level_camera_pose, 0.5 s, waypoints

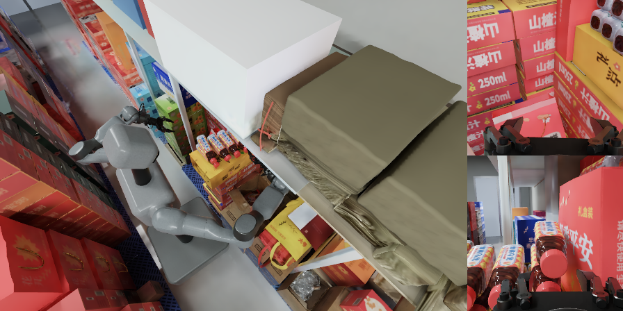R 106 1069 754, -49 10 86, 87 0 50, 58. L -429 1151 995, 80 57 17, 21 -1 -98, 89. Camera 1795, 0 84 55, 100 0 0
R526767439451510586587500550058 L393788499580557517521499402089

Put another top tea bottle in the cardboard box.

R522768446450510586587500550058
